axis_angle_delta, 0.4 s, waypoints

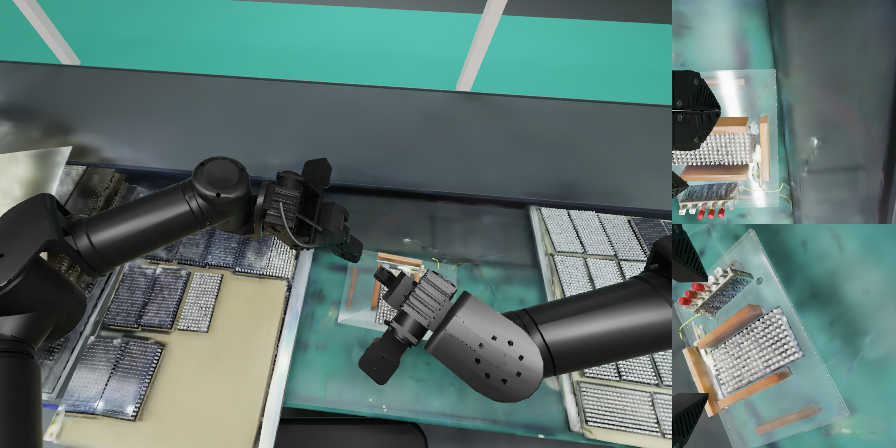R 375 -153 91, 36 -20 -91, 61 79 7, 98. L 454 -38 104, 0 -42 -91, -18 -89 41, 0. Camera 163 -4 740, 50 1 -87, 1 -100 0

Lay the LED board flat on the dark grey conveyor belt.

right position: -1.6 0.9 -1.3; rotation: -0.35 -0.31 0.89 9.6; gripper: 9.7
left position: 0.0 0.1 -0.1; rotation: 0.97 -0.22 -0.09 0.1
